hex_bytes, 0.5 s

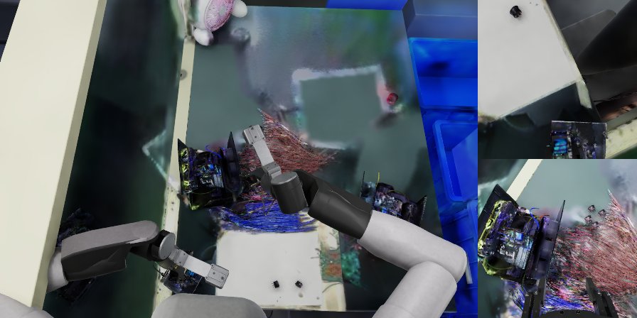R 61 1015 412, -23 83 51, 92 1 40, 53. L -120 1098 154, 18 98 -8, -40 0 -92, 27. Camera 1195, 2 92 40, 100 -2 0

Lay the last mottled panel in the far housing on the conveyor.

8008008008008008003BD54C9976127DD7FD872FFF
